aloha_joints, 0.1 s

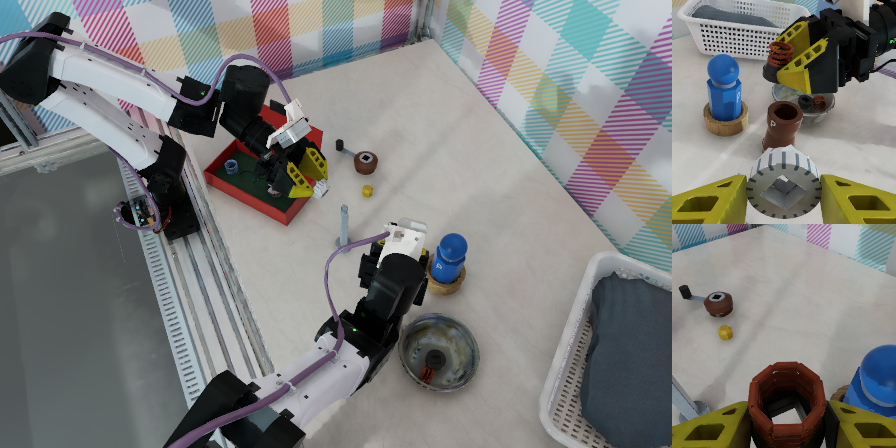R joints 28 77 32 23 -19 -6, 319 -74 163, 62 70 -35, 75 -66 0, 33. L joints -27 55 25 11 35 2, 234 80 196, 44 -86 -27, -86 -49 16, 33. Camera 46 -413 865, 23 50 -83, 91 -42 0
[-0.475, 0.957, 0.428, 0.199, 0.603, 0.042, 0.36, 0.497, 1.340, 0.553, 0.408, -0.339, -0.108, 0.36]

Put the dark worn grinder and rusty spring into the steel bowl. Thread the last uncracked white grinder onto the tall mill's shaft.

[-0.547, 1.060, 0.384, 0.689, 0.536, -0.110, 0.29, 0.358, 1.310, 0.507, 0.402, -0.527, -0.195, 0.30]
